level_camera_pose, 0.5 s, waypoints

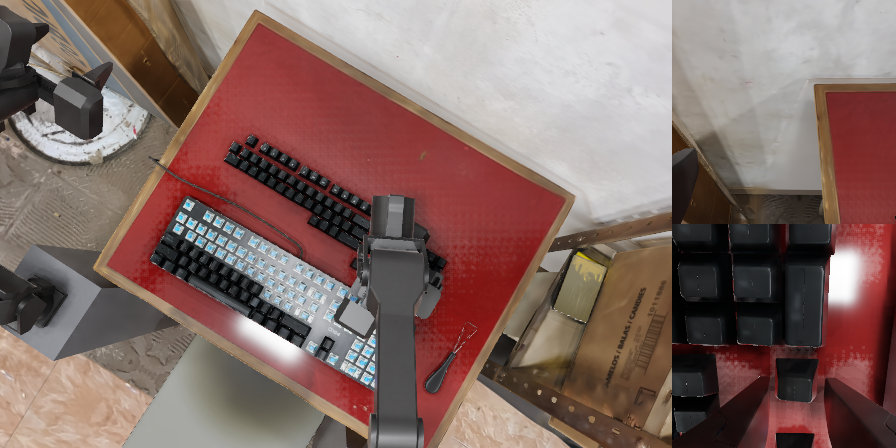R 65 868 4, 0 100 -1, -52 -1 -85, 21. L -310 600 266, 39 63 67, 86 2 -52, 86. Camera 890, 0 99 10, 100 0 0
R516717251500600499448499415021 L422650316539563567586502448086

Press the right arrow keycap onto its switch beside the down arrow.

R516719251500600499448499414008 L422650316539563568586502448086
